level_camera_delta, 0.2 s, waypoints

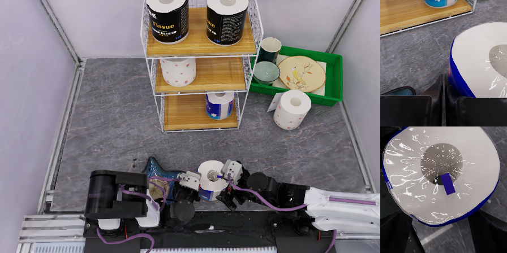R 80 890 269, -76 50 42, 48 -1 88, 76. L -11 895 316, 34 12 93, 94 1 -34, 0. Camera 956, -3 87 49, 100 3 0

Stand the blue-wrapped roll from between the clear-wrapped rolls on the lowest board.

R476454510505492514501 L522468508499510494500
